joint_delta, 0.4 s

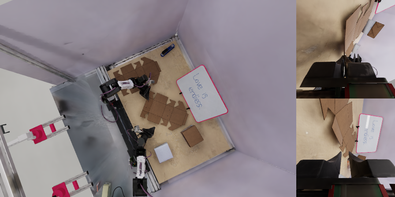R joints 64 66 13 26 22 -63, 215 -83 89, 70 57 -44, 50 4 86, 26. L joints 0 98 39 -1 49 -48, 297 159 53, 32 -76 -56, 40 -43 81, 2. Camera 236 43 1490, 4 8 -100, 89 -45 0

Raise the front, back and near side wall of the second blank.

R476485551359461627488 L497511498483483506498
